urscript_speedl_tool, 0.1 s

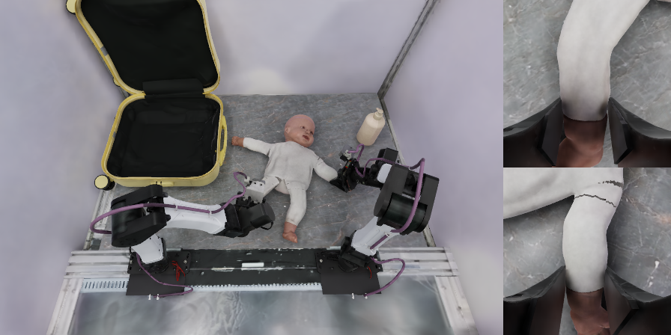R 299 907 483, -69 53 49, 60 3 80, 40. L -14 909 355, 19 67 72, 96 1 -27, 44. Camera 937, -1 86 50, 100 1 0

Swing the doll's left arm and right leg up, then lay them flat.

speedl(in_tool([0.000, 0.000, 0.000, 0.00, 0.02, -0.02]), a=5) # right
rq_move(177) # right
speedl(in_tool([0.000, 0.000, 0.000, 0.00, 0.00, 0.00]), a=5) # left
rq_move(171) # left
